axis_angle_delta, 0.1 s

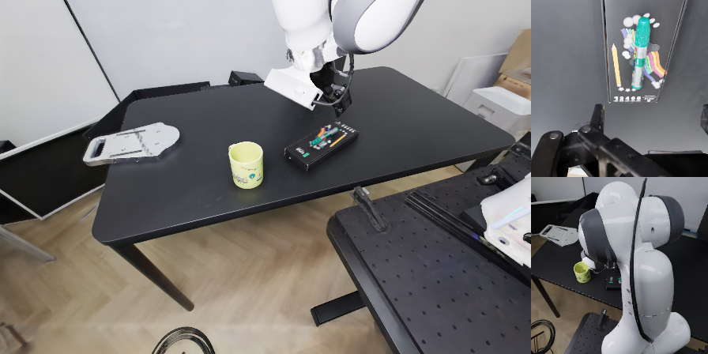R 408 209 150, 17 -45 -88, 94 35 0, 88. Camera -50 528 454, 65 -20 -73, -31 -95 -1

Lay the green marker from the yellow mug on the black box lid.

done
